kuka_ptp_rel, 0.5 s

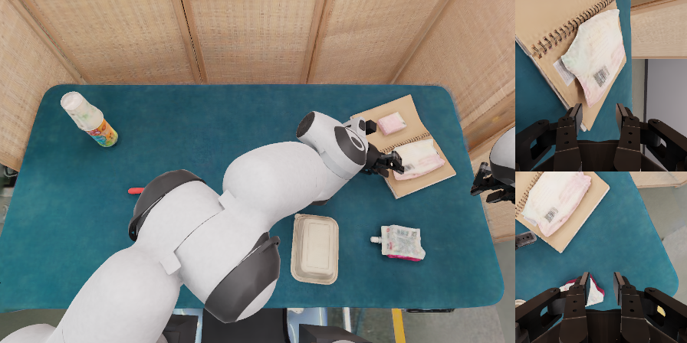R joints -15 -5 -18 -135 -2 131 -50, 411 -514 221, 0 0 -100, -43 -90 0, 28. L joints -38 55 -7 -80 -83 142 -12, 515 -380 63, -9 -83 -55, -6 -54 84, 40. Camera 179 -18 864, 36 2 -93, 7 -100 1

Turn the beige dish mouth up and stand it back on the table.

R: GRIP(27.8)
L: PTP_REL {A1 -15.15, A2 -22.31, A3 9.93, A4 -25.98, A5 26.84, A6 9.07, A7 -30.81}
L: GRIP(40.2)
